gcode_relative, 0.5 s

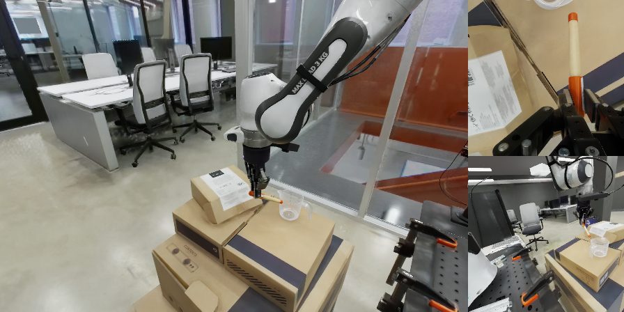R 599 54 162, -2 1 -100, -85 53 2, 16. Camera 267 552 595, 57 -68 -46, -78 -63 -2

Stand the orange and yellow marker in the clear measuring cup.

G91 G1 X-14.2 Y-52.4 Z36.3 A12.9 B-7.3 C1.1 S0.0
